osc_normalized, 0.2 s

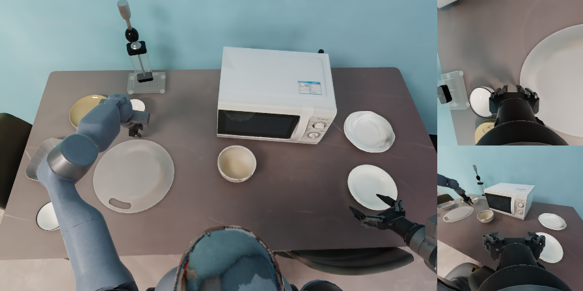R 294 -454 254, 73 31 -60, 37 -93 -4, 103. L 695 325 17, 26 -3 -97, -95 15 -26, 31. Camera 15 19 1121, 48 -3 -87, -2 -100 2

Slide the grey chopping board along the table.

[0.000, 0.000, 0.000, 0.000, 0.000, 0.000, -1.00, 0.035, 0.020, 0.025, 0.003, -0.017, 0.010, 0.41]
